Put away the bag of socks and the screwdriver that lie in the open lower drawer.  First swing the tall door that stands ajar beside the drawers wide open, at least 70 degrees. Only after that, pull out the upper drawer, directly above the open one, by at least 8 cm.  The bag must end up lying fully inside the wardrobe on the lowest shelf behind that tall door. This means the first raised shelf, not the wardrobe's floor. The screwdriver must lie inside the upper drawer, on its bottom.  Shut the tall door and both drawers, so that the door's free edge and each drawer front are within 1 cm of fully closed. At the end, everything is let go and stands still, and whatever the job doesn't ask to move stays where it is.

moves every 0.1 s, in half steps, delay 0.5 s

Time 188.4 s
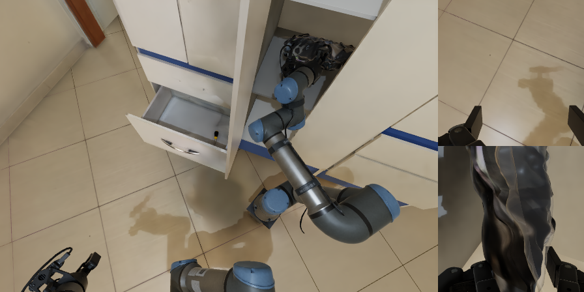C565 R611664423567519571496405530053 L385709235462587531566501576088

R504530493514498504490
R504522493511498502490
R504514498506498501490
R503506499
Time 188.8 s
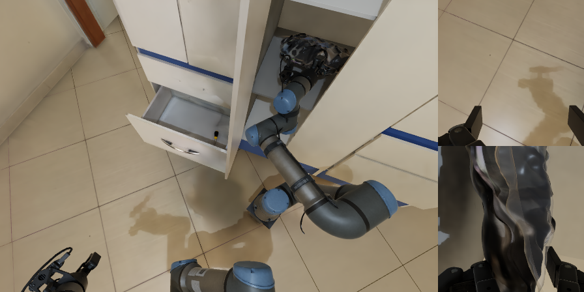C565 R611672424564513576500402518053 L385709235462587531566501576088

hold
hold
hold
hold
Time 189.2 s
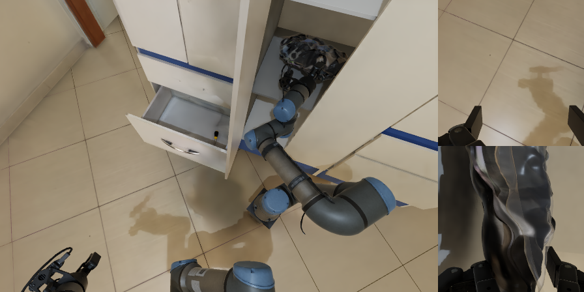C565 R612677423563509577501401510053 L385709235462587531566501576088

R500510500
R500518500
R499522502
R499518502
R499518502
R500518500
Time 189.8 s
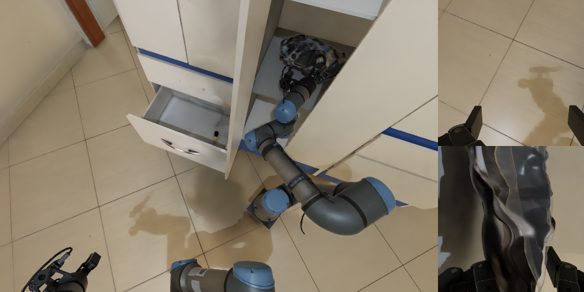C565 R612677423563509577501401510053 L385709235462587531566501576088

R499516502
R499514502
R499516502
R499512502
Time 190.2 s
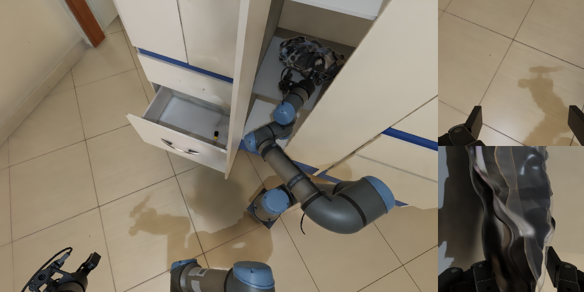C565 R612681423563509577501401510053 L385709235462587531566501576088

R499510502497500501536
R499508502498500503536
R499510502494500506536
R500510500492500509527
